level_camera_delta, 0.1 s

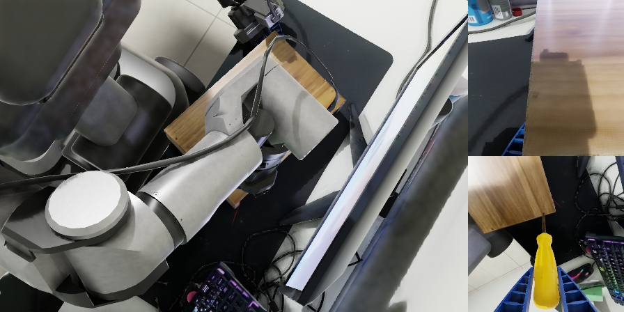R -6 934 150, -21 97 -13, 45 -2 -89, 27. L 104 1193 453, 61 45 -65, -73 1 -68, 13. Camera 1209, 0 98 19, 100 0 0

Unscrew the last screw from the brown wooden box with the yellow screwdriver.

R498502499500500500473 L500500500500500500487
